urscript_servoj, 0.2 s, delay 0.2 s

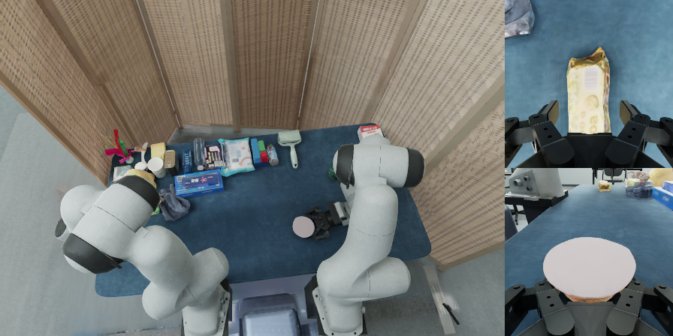R joints 0 33 -17 -148 66 103 131, 257 -155 20, -19 91 -37, 98 20 0, 62. L joints 32 8 29 -151 -26 139 119, 195 545 63, 7 -34 -94, -98 -17 -1, 72. Camera -147 45 1253, 50 1 -87, -3 -100 -3
servoj([0.0056, 0.5716, -0.2988, -2.5883, 1.1481, 1.8046, 2.2837]) # right
rq_move(70) # right
servoj([0.5509, 0.1377, 0.5070, -2.6314, -0.4532, 2.4260, 2.0693]) # left
rq_move(38) # left

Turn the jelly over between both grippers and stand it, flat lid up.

servoj([0.0065, 0.5686, -0.2992, -2.5926, 1.1473, 1.8053, 2.2858]) # right
rq_move(190) # right
servoj([0.5547, 0.1667, 0.5019, -2.6128, -0.4608, 2.4237, 2.0806]) # left
